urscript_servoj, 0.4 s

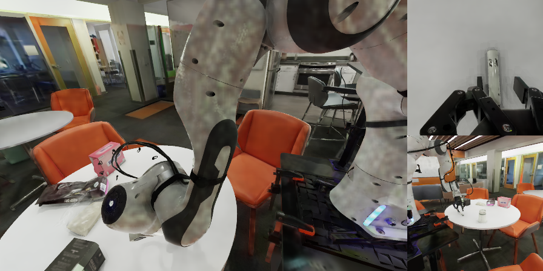R joints 26 51 -1 -105 -31 131 -28, 499 150 39, -11 -50 -86, -98 20 1, 50. Camera 294 451 587, 33 -81 -48, -93 -36 -4
servoj([0.4541, 0.8966, -0.0125, -1.8284, -0.5444, 2.2907, -0.4948])
rq_move(110)

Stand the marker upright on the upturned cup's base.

servoj([0.4494, 0.9191, -0.0286, -1.8454, -0.5693, 2.3613, -0.4777])
rq_move(109)
